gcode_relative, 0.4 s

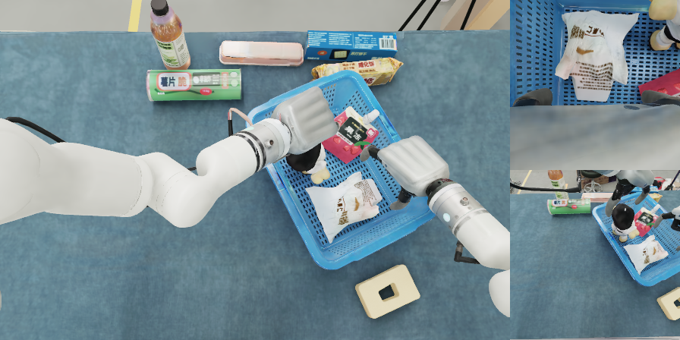R 352 -258 104, -15 27 -95, 88 48 0, 94, tips -16 75 137, -26 159 141, -30 80 95, -44 83 74, -59 83 63. L 402 -90 190, -2 4 -100, 50 -86 -4, 93, tips 0 74 138, 10 159 145, 25 82 91, 38 85 75, 54 87 61. Camera 167 -4 841, 27 -2 -96, 0 -100 2

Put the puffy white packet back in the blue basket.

T1 G91 G1 X15.8 Y-35.2 Z46.6 A0.1 B0.1 C-0.1 S101.4
T2 G91 G1 X-23.1 Y56.7 Z29.2 A0.1 B0.1 C0.0 S100.8
